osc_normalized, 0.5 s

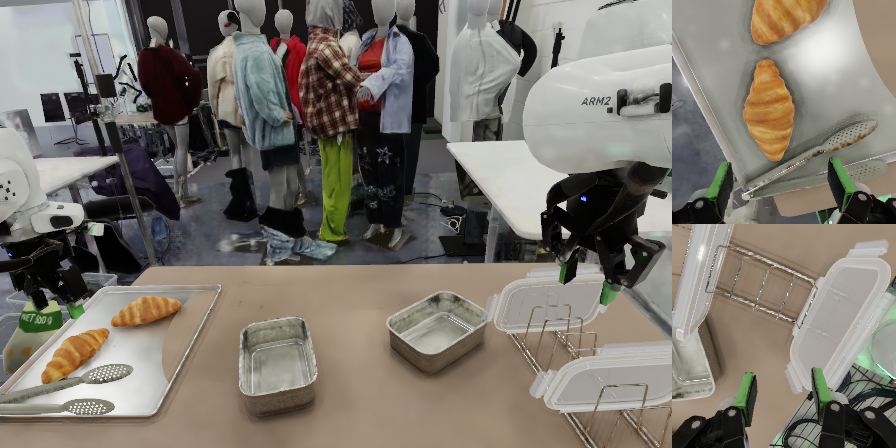R 329 -351 236, 8 -10 -99, -86 -51 -2, 46. L 455 517 120, -1 0 -100, -29 -96 0, 80. Camera -145 -41 554, 91 5 -41, 3 -100 -5

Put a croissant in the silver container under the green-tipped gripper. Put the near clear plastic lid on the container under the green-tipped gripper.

[-0.163, -0.184, 0.028, 0.073, 0.110, -0.430, 0.00, -0.003, -0.002, 0.005, 0.003, -0.001, -0.003, -0.99]
